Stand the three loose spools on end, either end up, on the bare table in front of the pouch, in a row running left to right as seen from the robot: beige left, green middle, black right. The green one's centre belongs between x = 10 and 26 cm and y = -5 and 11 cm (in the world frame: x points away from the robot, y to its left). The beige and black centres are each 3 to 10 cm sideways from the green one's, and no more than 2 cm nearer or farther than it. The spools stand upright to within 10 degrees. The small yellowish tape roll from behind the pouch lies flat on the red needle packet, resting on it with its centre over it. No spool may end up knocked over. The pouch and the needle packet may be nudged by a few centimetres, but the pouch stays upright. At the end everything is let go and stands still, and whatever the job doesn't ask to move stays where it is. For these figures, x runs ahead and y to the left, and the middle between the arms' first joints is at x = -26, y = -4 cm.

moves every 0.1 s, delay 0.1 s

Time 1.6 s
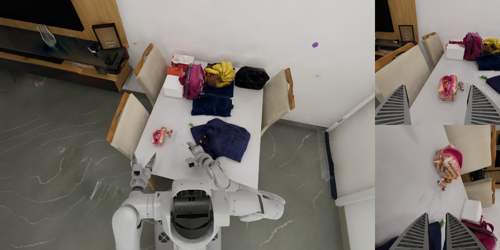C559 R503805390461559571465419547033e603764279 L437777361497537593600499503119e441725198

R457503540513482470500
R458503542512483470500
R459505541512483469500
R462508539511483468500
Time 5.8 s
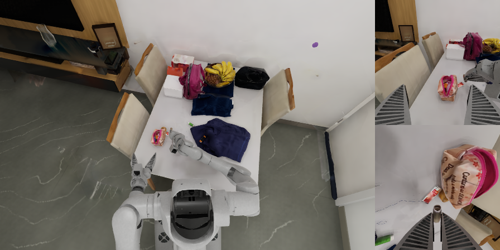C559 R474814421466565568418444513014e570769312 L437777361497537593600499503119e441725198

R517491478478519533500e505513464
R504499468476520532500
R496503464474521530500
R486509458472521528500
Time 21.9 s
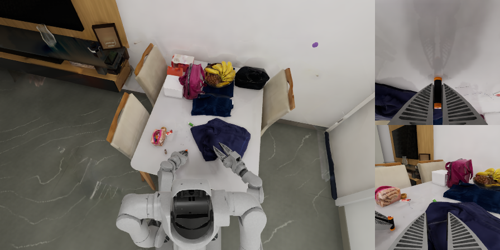C559 R551797384450530581585499552038e563765235 L500828384534569563412500548015e452775255

L500500500
L500500500500500500500
hold
hold
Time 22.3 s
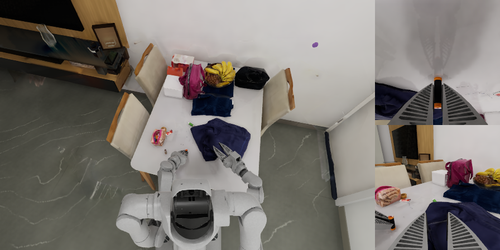C559 R551797384450530581585499552038e563765235 L500828384534569564412500548015e452775256

hold
hold
hold
hold
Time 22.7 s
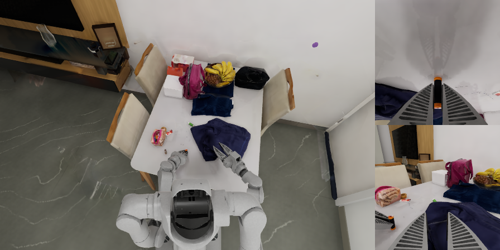C559 R551797384450530581585499552038e563765235 L500828384534569564412499548015e452775255

hold
hold
hold
hold
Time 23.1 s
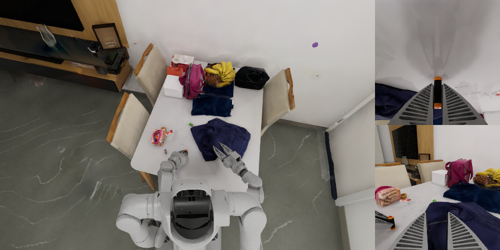C559 R551797384450530581585499552038e563765235 L500828384534569564412499548015e452775255

hold
hold
hold
hold
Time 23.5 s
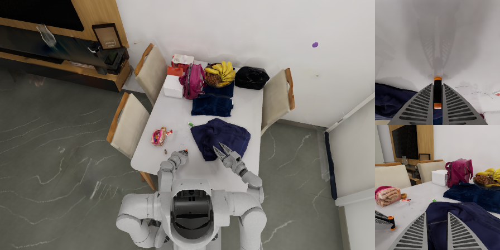C559 R551797384450530581585499552038e563765235 L500828384534569564412499548015e452775255

hold
hold
hold
hold
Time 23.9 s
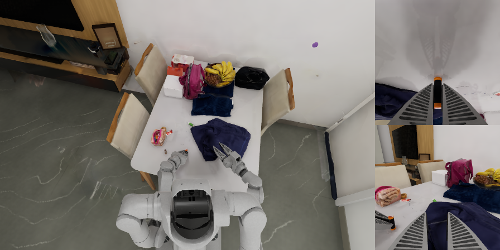C559 R551797384450530581585499552038e563765235 L500828384534569564412499548015e452775255

hold
hold
hold
hold
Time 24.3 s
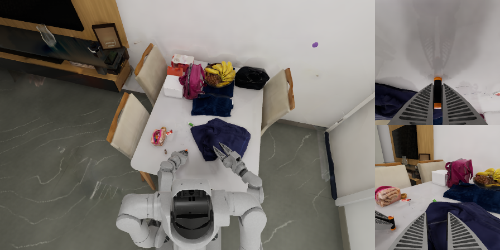C559 R551797384450530581585499552038e563765235 L500828384534569564412499548015e452775255

hold
hold
hold
hold
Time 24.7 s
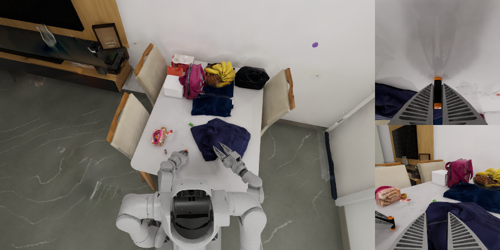C559 R551797384450530581585499553038e563765235 L500828384534569564412499548015e452775255

hold
hold
hold
hold
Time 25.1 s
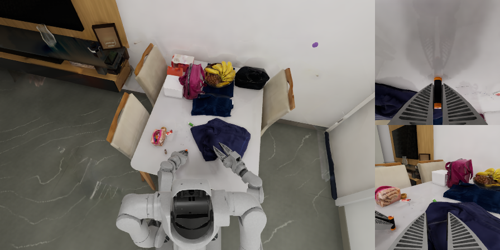C559 R551797384450530581585499553038e563765235 L500828384534569564412499548015e452775255

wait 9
R492502505502502495500 L500500500500500500526
R484504510503503489500 L500500500500500500526
R471506521503504483500 L497489496501500500516
R463509531502504479500 L495480492501501501500
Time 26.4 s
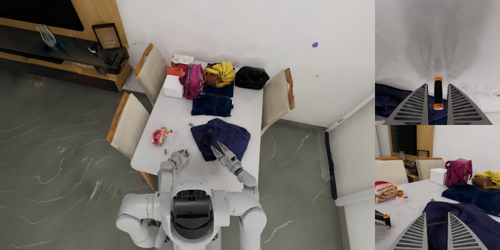C559 R546799387456533583586488550038e561765235 L501828383535569564412500548038e450775255

R462508542498501482500 L489464489504507507500
R466507550495499486500 L485452488508512512500
R473505559493496492500 L472460498514519520500e441495515
R477506562490493497500 L462473506518524525500e428485510
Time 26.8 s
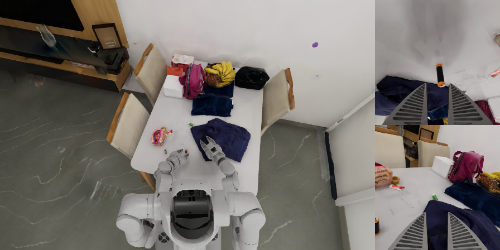C559 R529805402465547581581472552038e559771249 L498814378535569563421486559040e438774257

R480505565488492501500 L459483510519527527500
R482504566487491502500 L459489509519527528500
R481509564486491502500 L460494507518527528500
R483512561485491501500 L461495505517526529500e431444502
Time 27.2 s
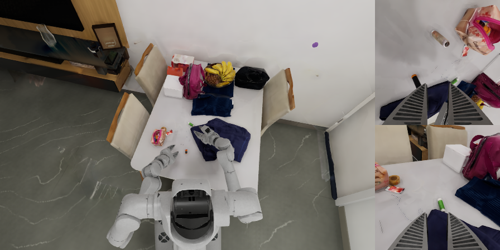C559 R519812425455561565574484566038e561776288 L480807382533565568458446573040e410764258

R486515548487493500500 L461496502516525531500e438439508
R490516538489495499500 L461495500515524532500
R490515522492495500500 L462494496513523533500
R493510514496497500500 L462494494512522535500
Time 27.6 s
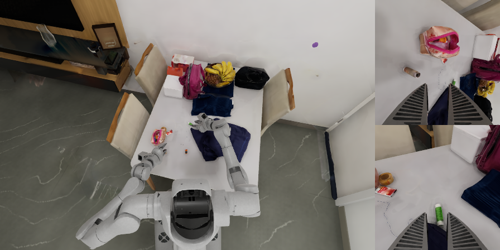C559 R513821440450573547567497574038e560767317 L463804384528564572511424564040e388741259

R495505506 L464493491510521535500
R496500502 L466493488508521535500
R497499501 L467494485506520536500
R497499500 L467499481503519536500e496469487
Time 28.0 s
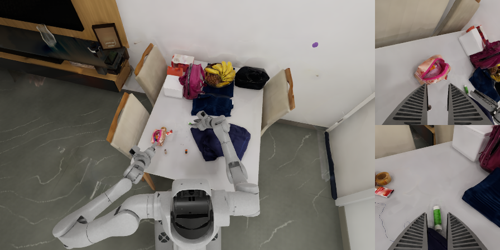C559 R512823443450574545566499575038e559764323 L445797384515564575564436542040e379718259

R497499500 L468497482500518535500e498476484
R497499500 L466495483499517534500
R498499500 L472494486499514529500
L477498486498511523500
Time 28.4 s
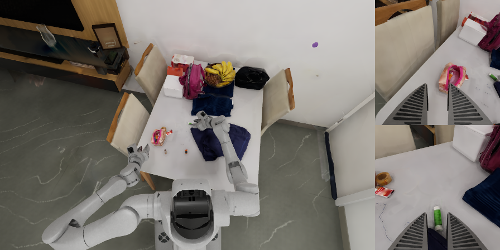C559 R512823443449574545566499576038e559764323 L431792379500567574595476522040e378708255

L484495492498509517500
L487496494498507513500
L494497497499504507500
L498499499
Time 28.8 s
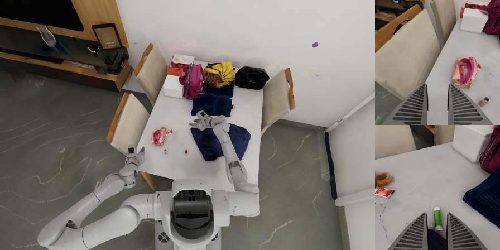C559 R512823443449574545565499576038e559764323 L424791376493569572599498511040e377704253

L500498501
L500497501
L500497501
L500497501
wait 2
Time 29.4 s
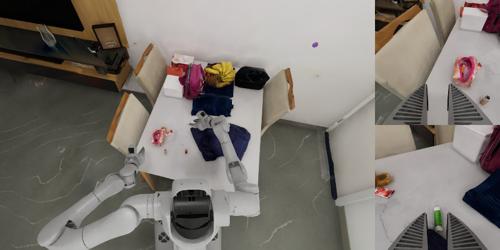C559 R512823443449574545565499576038e559763323 L424791376493569572599499510040e377703253

hold
R497506504500497500494
R494512507499494500494
R495515509499494500500
R496515508500496500500
R497512505
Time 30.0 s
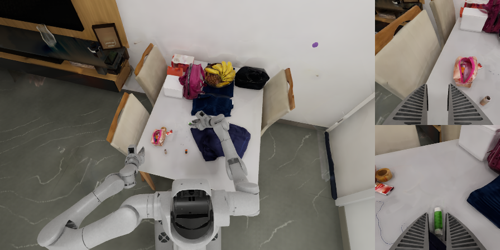C559 R509829445446574540560500580033e559761327 L424791376493569572599500510040e377703253

R499509503
R500504502
hold
hold
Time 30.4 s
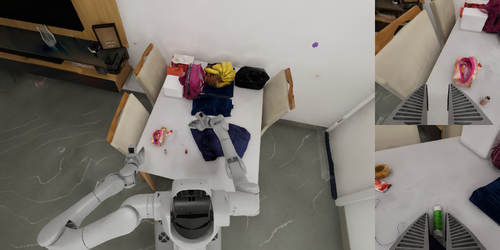C559 R509832446446574540559500581033e558760328 L424791376493569572599500510040e377703253

hold
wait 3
R500500500500499500479
R500500500500499500479
R500500499500500500492
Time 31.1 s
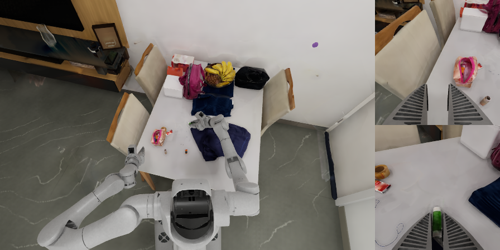C559 R509832446446574540559499581018e558759328 L424791376493569572599500510040e377703253

hold
R501502498
R501502499
R501490499501498499507
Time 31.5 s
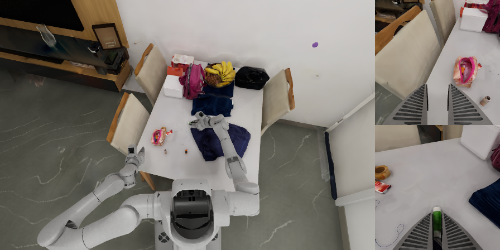C559 R509831446446574540559499581016e558760328 L424791376493569572599500510040e377703253

R501479499502497498500
R499468496510487493500
R497462492516478488500
R492472482521473485500
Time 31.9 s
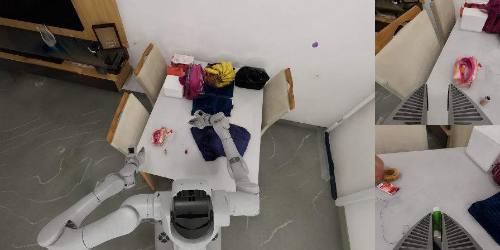C559 R507821444445574539547489587016e562761327 L424791376493569572599500510040e377703253

R488483473523470484500
R483494463523469483500e541509474
R483497463524470483500e541504477
R484498463524470484500
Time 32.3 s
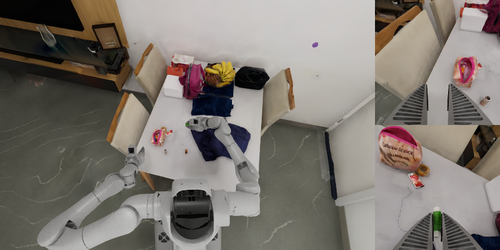C559 R501815433444572540502453588016e576764319 L424791376493569572599500510040e377703253

R483499462523470484500
R481499461524471483500
R481499461525471483500
R481500460525472482500
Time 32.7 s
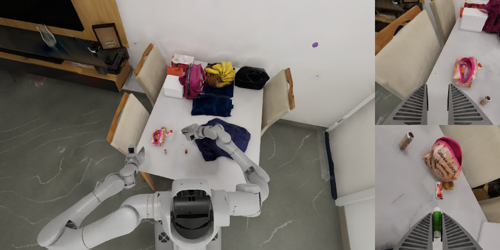C559 R493814417443571541457431558016e589764312 L424791376493569572599500510040e377703253

R483500461525473481500
R483499461525474480500
R485500461526475479500
R487501462526478477500
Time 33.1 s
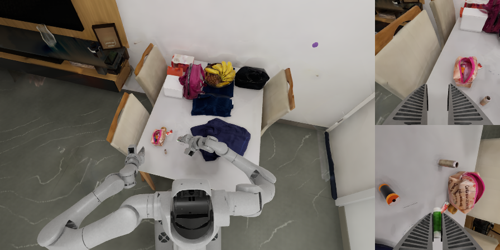C559 R487815402446570547424436509016e597762307 L424791376493569572599500510040e377703253

R489504463526481475500
R490509468523483474500
R491514472520484474500
R492515484516487479500
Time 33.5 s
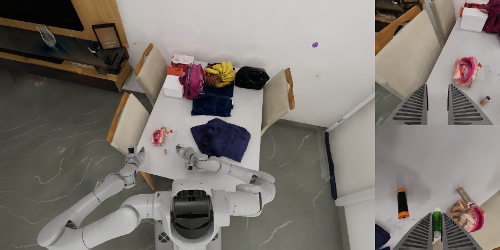C559 R485819388458569559409472468016e597764303 L424791376493569572599500510040e377703253

R494516491512490483500e483510497
R497513499508494488500e485509496
R497513496503496493500
R498507498501498497500
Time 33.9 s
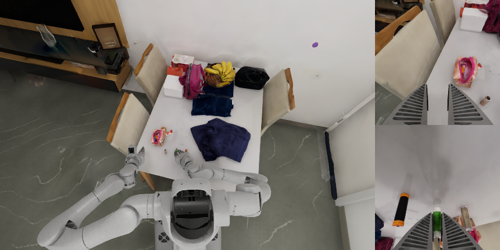C559 R483825385465567565411497454016e592767302 L424791376493569572599500510040e377703253

hold
hold
hold
hold
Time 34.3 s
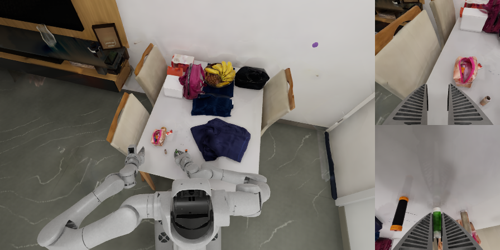C559 R483827384465568565411499454016e591767302 L424791376493569572599500510040e377703253

hold
hold
hold
hold
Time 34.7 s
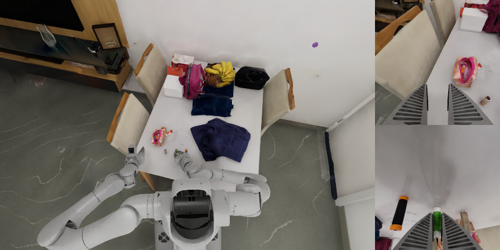C559 R483826384465567565411499454016e591767302 L424791376493569572599500510040e377703253

hold
hold
hold
hold
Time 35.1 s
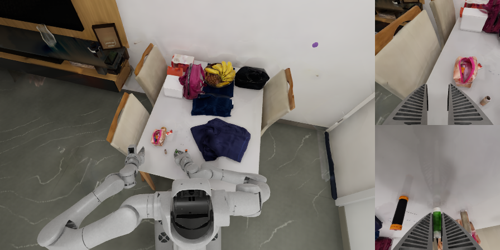C559 R483826384465567565411499453016e591767302 L424791376493569572599500510040e377703253

hold
hold
hold
hold
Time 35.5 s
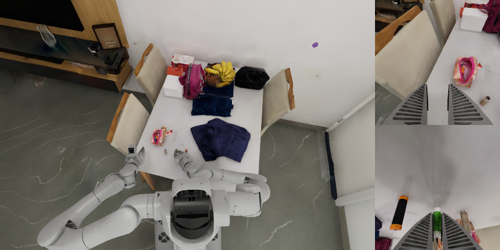C559 R483826384465567565412499453016e591767302 L424791376493569572599500510040e377703253

hold
hold
hold
hold
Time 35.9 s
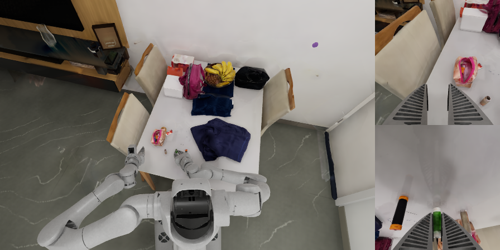C559 R483826384465567565412499453016e591767302 L424791376493569572599500510040e377703253

hold
hold
hold
hold
hold
